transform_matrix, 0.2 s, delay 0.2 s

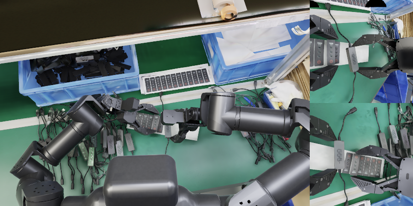R 308 -117 46, 0 34 -94, 100 0 0, 75. L 341 -49 32, -12 -77 -62, -98 20 -5, 71. Camera 49 -32 1151, 32 -1 -95, -3 -100 0
right matrix: -0.004 1.000 0.001 0.308 0.942 0.003 0.336 -0.117 0.336 0.002 -0.942 0.046; gripper: 0.075
left matrix: -0.165 -0.978 -0.124 0.341 -0.605 0.200 -0.771 -0.049 0.779 -0.052 -0.625 0.032; gripper: 0.071

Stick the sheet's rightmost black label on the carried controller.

right matrix: -0.005 1.000 0.001 0.308 0.942 0.005 0.337 -0.117 0.337 0.002 -0.942 0.046; gripper: 0.069
left matrix: 0.002 -1.000 0.013 0.307 -0.610 -0.012 -0.793 -0.066 0.793 -0.006 -0.610 0.086; gripper: 0.064
